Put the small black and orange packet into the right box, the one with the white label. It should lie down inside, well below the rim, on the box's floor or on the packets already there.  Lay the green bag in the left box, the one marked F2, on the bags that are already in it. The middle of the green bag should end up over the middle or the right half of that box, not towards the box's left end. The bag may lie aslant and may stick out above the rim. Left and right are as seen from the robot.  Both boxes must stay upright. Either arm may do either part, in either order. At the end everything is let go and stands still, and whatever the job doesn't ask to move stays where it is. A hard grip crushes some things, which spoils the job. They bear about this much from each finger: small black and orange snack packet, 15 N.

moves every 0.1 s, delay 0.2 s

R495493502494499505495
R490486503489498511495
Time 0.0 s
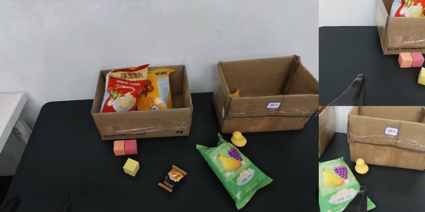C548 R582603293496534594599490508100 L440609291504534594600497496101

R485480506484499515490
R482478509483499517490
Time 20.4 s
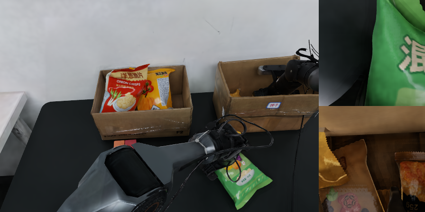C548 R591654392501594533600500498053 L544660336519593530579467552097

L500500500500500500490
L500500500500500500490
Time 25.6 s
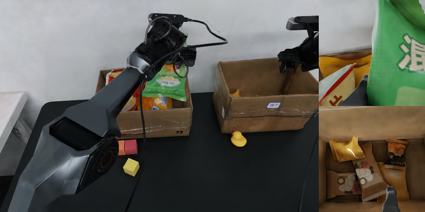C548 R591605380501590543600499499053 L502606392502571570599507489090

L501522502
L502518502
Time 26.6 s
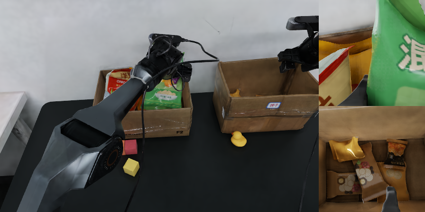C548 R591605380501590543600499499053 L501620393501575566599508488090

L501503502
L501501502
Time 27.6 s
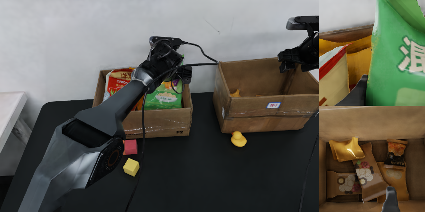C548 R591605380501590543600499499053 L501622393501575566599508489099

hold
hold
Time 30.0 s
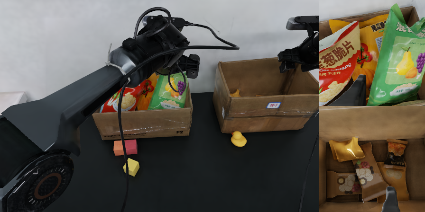C548 R591605380501590543600499499053 L501595369501575566599508489099

hold
hold
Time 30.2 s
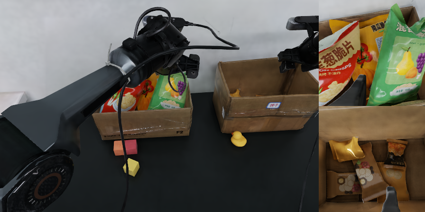C548 R591605380501590543600499499053 L501595369501575566599508489099

hold
hold
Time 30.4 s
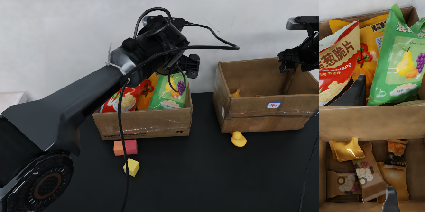C548 R591605380501590543600499499053 L501595369501575566599508489099

hold
hold
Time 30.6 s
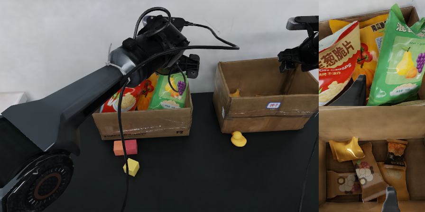C548 R591605380501590543600499499053 L501595369501575566599508489099

hold
hold
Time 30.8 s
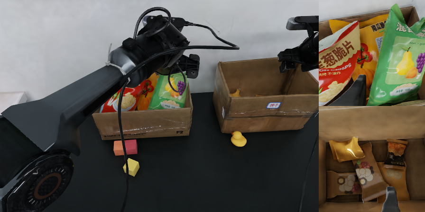C548 R591605380501590543600499499053 L501595369501575566599508489099

done
